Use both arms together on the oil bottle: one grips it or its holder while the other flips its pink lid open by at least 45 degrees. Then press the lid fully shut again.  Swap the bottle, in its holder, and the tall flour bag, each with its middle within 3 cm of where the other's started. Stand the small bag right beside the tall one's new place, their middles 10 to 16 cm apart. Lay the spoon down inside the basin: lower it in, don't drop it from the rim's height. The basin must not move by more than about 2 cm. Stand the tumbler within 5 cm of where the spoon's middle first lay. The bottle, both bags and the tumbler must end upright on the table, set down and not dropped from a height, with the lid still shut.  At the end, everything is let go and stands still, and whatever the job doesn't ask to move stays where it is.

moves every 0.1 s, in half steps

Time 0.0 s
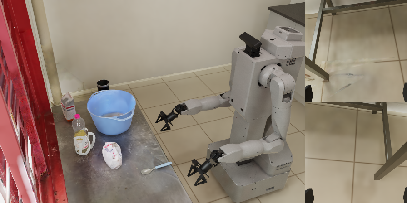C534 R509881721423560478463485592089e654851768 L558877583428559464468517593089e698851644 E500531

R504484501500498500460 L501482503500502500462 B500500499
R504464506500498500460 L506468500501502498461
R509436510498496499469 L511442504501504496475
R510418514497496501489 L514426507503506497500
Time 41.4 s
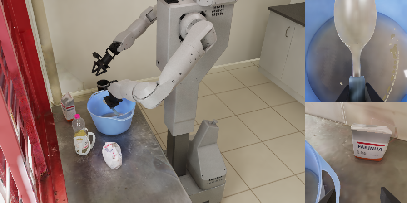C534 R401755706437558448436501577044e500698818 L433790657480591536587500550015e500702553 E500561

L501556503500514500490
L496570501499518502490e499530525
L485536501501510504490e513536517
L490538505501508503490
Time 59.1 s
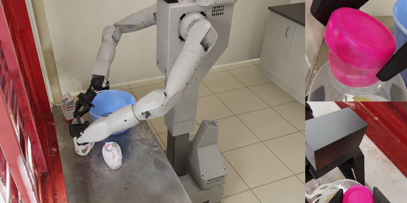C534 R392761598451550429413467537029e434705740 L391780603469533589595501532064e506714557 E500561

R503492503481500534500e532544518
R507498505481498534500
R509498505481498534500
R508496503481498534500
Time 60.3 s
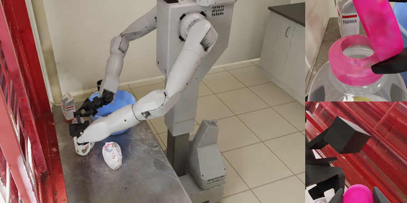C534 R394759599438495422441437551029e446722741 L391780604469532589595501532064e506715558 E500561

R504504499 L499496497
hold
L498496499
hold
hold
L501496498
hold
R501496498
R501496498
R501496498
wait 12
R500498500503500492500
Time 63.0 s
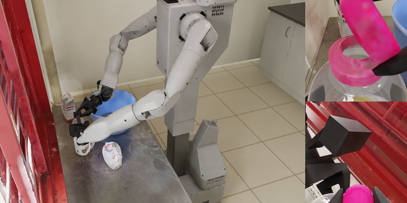C534 R393759598439512422431445546029e445720742 L391780603470533589595501532064e506714557 E500561

R495500502519500466500 L499498504
R495500502519500466500e495490507 L499498504
R495500502519500466500e497492503 L501496504
R499506504519502464500
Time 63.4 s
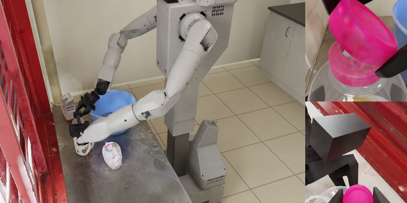C534 R393760598445536425418459540029e443718743 L391780603469533589595501532064e506714557 E500561

R497502503519502466500
R497504503521500465500
R497502503521500465500
R497502503521500465500
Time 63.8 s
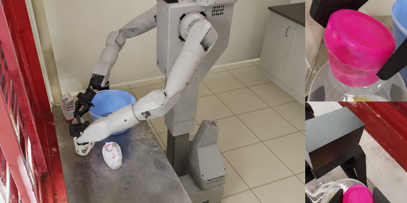C534 R393761598457557430410476536029e440714740 L392780603470533589595501532064e506714557 E500561

R495502502520500467500
R495502502520500469500
R497502503517500470500
R497500501515500476500
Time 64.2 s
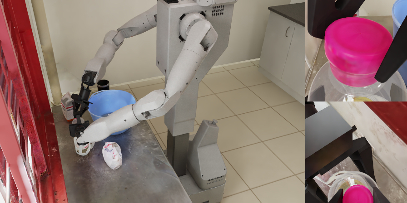C534 R392762598472573437406493534029e438711736 L391780603470533589595501532064e506714557 E500561

R497500503514500479500
R497498501509500486500
R497498501508502490500e481468489
R497498503506502496514e485472495
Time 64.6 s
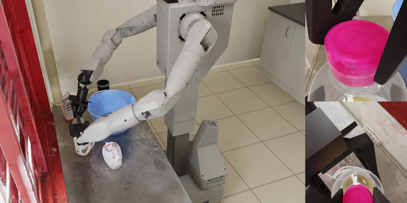C534 R393763598479578441406500534031e436709733 L391780603470533589595501532064e506714557 E500561

R499498504503500497510
R499500504502500501506
R498500506
R496498505
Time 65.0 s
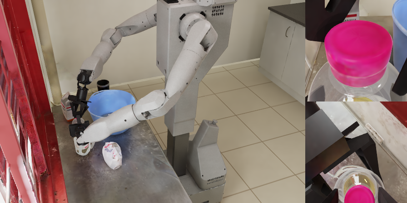C534 R393763598480579442406501534039e434707733 L392780603470533589595501532064e506714557 E500561

R496498505
R495486502
R495476502
R496470501
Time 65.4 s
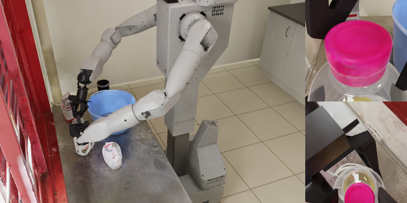C534 R393762598480579443406501533039e434706733 L391780603470533589595501532064e506714557 E500561

R496468499e479460505
R493478502500500500495e482462504
R487478502499500502495
R487480500497502501492
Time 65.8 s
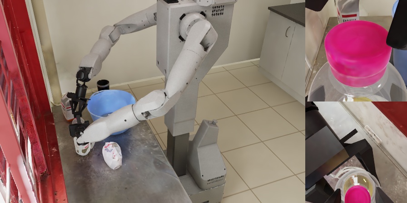C534 R392758597480579442406501534033e432702733 L391780603470533589595501532064e506714557 E500561

R497496503499500502492
R501500504500500500492
R499498504500500500492
R497494501500500500492
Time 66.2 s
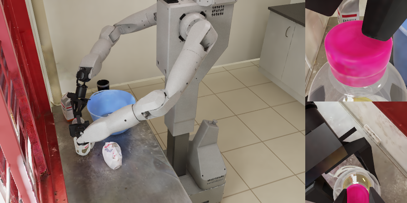C534 R392758598480579442406500534020e432702733 L391780603470533589595501532064e506714557 E500561

R498494499500500500492
R498494499500500500492
R498496499500500500494
R500496500
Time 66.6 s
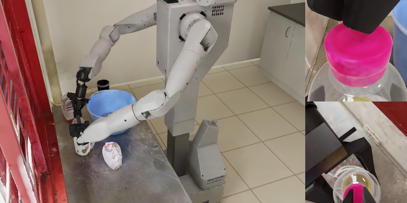C534 R392758598480579442406500534009e432702733 L391780603470533589595501532064e506714557 E500561

R500496500
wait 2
R500504500
R500510500
R500516500
R501518498e491480497
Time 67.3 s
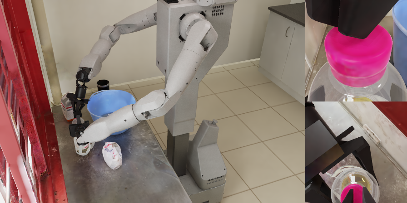C534 R391759598479578442406500534009e432702733 L391780603469533589595501532064e506714557 E500561

R504514499e490480498
R505512504
R504502506
R504490506
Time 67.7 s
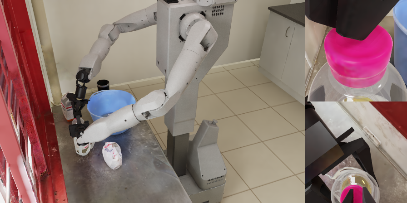C534 R391759597479578441406500534009e430699733 L391780603469533589595501532064e506714557 E500561

R505476504
R504464501e485464505
R499474502e486468503
R490474498
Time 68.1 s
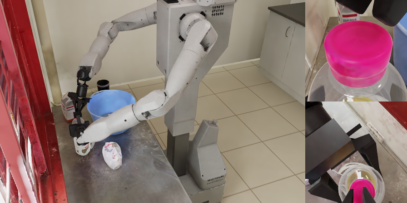C534 R393757598481580443406501533009e429696733 L391780603469533589595501532064e506714557 E500561

R491482497
R497494501
R499498502
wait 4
R493498521502496501500
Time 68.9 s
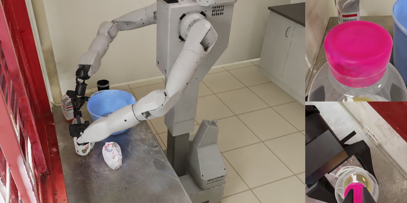C534 R392755598480579442406501533009e428695734 L391780603469533589595501532064e506714557 E500561

R484498543504492501500
R474496567508488501500
R460484575510484502500
R460478569509484503500
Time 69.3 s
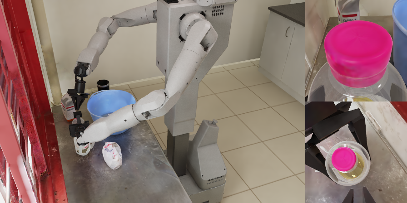C534 R390757610487582445403500522009e427690742 L391780603469533589595501532064e506714557 E500561

R459476568511484504500
R464482570511480504500
R471488562510482502500
R464484557509486503540e502478530 L501478496
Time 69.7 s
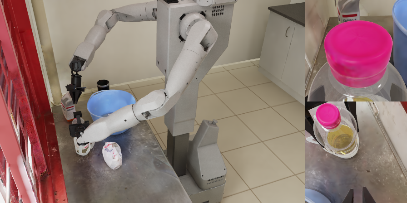C534 R385756623493586450400497508015e426681748 L391780603469533589595501532064e507714556 E500561

R467484556509486503540e505488527 L502458494
R469490563508486501540 L507444486500496500490
R469504574508486501540 L508434471501490503490
R466500564508490503538e510496531 L499430468502488505490
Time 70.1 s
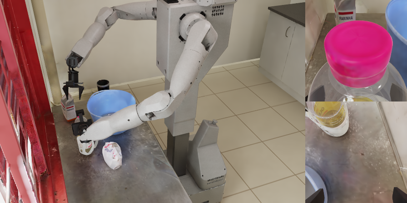C534 R381757635498589455400496497075e426678754 L396777601468536588594499534064e513712550 E500561

R461488560508490503522e509504527 L500424464504486506490
R462490559506486500508 L505420463504484506490
R472514573511484500500 L507412464504482506490
R473504552508492503500e508508518 L503430474504488506490
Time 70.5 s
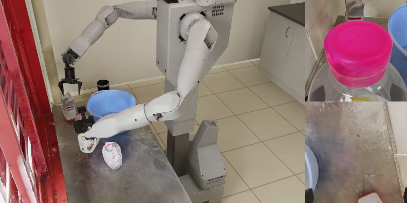C534 R375757647502592460401496486089e427678758 L399768596460536584590499543064e522707542 E500561

R471496545506492502500e511518517 L507432464504488506490
R471498545504490499500 L511424457504484506490
R478524562510488497500 L518414462504484506490
R475514557508490501500 L519410452504484506490
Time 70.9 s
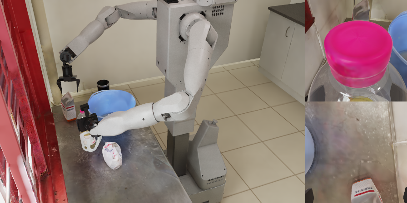C534 R371760656505593464403497478089e429680760 L404760589453536580586498551064e532703535 E500561

R470502547506490502500e507514509 L517414442502482507490
R473492535504490501500e509518505 L520418445502484507490
R471502540506486500500 L521418448502484505490
R482530562513482498500 L522416451504482506490e557446465
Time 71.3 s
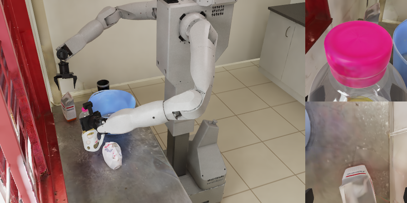C534 R365760665507595469405497468089e430681761 L409751580443536574579498561064e543696528 E500561

R473524563513482500500 L522418451504482506490e556446469
R468508554510482502500e503512497 L522414446502482507490
R459500553509482503500e503514497 L516410444501480509490
R469506544506488502500 L512416453501484509490
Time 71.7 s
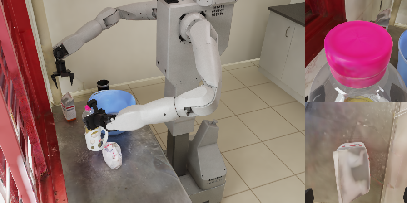C534 R358761676508597477410497456089e430682761 L415742570435536566571499571064e554688524 E500561

R488528540507490498500 L513428464502490507490
R491526531507490498500 L511438470502492505490
R489518524504490499500 L505438474502494507490
R492506510503494499500e503516491 L497444484502496507490
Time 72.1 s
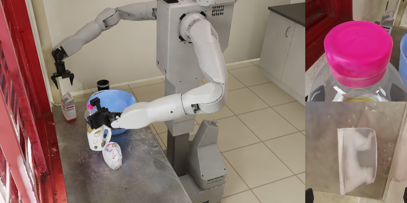C534 R356766684510598482413500450089e430683761 L419737565432537563567498574064e560684522 E500561

R496510499e503520491 L490454492502498507490
R502522494 L486460497502500507490
R508526496 L485460499503500510490
R506520496 L485460499503500510490
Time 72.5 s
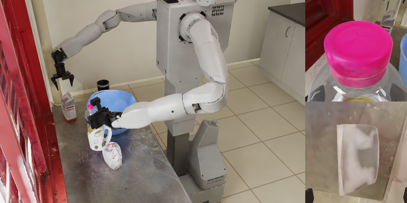C534 R356770684511598482414500450089e431686760 L420736564432537563567498574064e561683522 E500561

R501514496 L485458499501500509490
R499512496 L488466498502500507490
R502514494 L492476499
R502508494 L498490499
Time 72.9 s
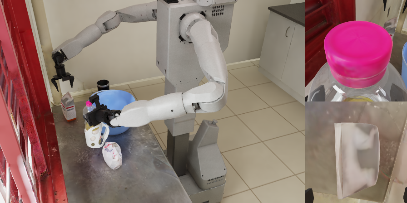C534 R356772684511598482413500450089e431687759 L418732564430534563567500574064e560683521 E500561

R502504494
R500498494
R500498494
R502498494
R503498492
R502498494
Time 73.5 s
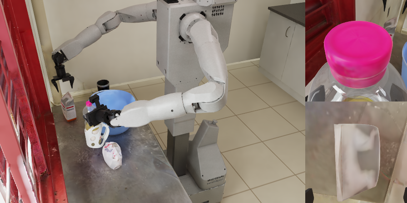C534 R356773684511598482414500450089e431687759 L418732564430534563567500574064e560683521 E500561

R501498496
hold
hold
L500496500
L500496500
R499496502 L500496500
R499496502 L500496500
L500496500
hold
L500496500
L499496502
L499496502
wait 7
R499516497
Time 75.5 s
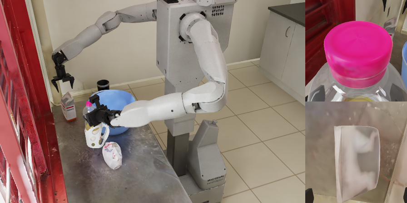C534 R356773684511598482414500450089e431688758 L418732564430534563567500574064e561683521 E500561

R498534493499502502500
R501560492
R507576492
R507558492
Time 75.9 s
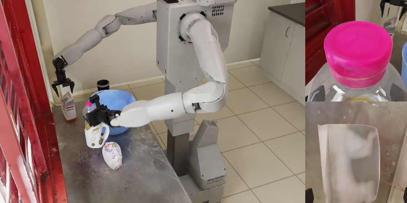C534 R355784683510598481413499451089e431692754 L418732564430534563567500574064e561683521 E500561

R506554494
R501556496
R499554496e510536467
R506548494e511534470
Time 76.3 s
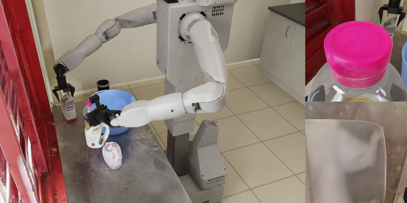C534 R354793683509598481413499451089e432698749 L418732564430534563567500574064e561683521 E500561

R513544494
R510534497
R501514496501500498460
R501504496500500500460
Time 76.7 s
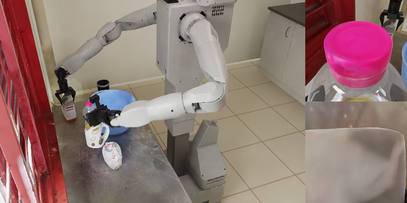C534 R356798683511598482413501451070e433701746 L418732564430534563567500574064e561683521 E500561

R498498495499500502460
R503504497500500500460
R503504499500500500460
R505504498500500500460
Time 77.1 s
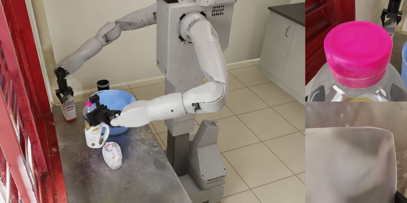C534 R355798683510598482413500451059e433701746 L418732564430534563567500574064e561683521 E500561

R503504497500500500460
R503488497
R503472497
R503454499
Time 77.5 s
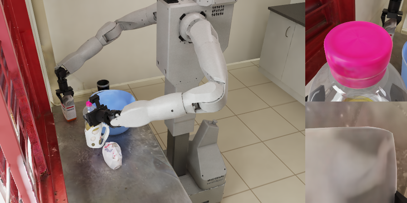C534 R356798683509598482413500451059e433701748 L418732564430534563567500574064e561683521 E500561

R500440500
R496448501
R480452497
R470456494496502505490
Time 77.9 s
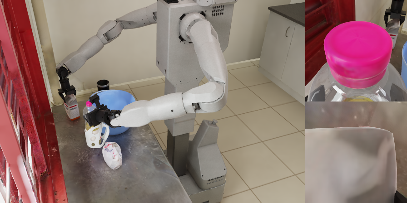C534 R359797684512598485413503450059e434700750 L418732564430534563567500574064e561683521 E500561

R476456491
R478458490
R478460490
R480466491
